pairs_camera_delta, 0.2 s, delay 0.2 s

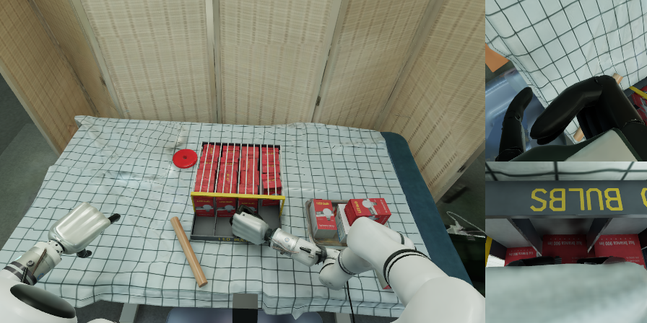R 14 166 898, 1 -15 99, -100 -5 1, 26, tips -10 97 116, -26 122 137, -30 84 91, -39 83 66, -55 82 58. L -353 185 707, 6 49 87, 51 -76 40, 86, tips 2 73 138, 14 149 148, 20 81 84, 34 84 73, 49 86 63. Camera 827, 2 -66 -75

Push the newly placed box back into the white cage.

R: position x=+2 y=-2 z=+2 rotation rx=+0.2 ry=+0.4 rz=+0.1 grip=-2 thumb thumb_x=+0 thumb_y=+0 thumb_z=+0 index index_x=+0 index_y=+1 index_z=+0 ring ring_x=+0 ring_y=+0 ring_z=+0 | L: position x=+0 y=+0 z=+0 grip=+4 thumb thumb_x=+0 thumb_y=+0 thumb_z=+0 index index_x=+0 index_y=+0 index_z=+0
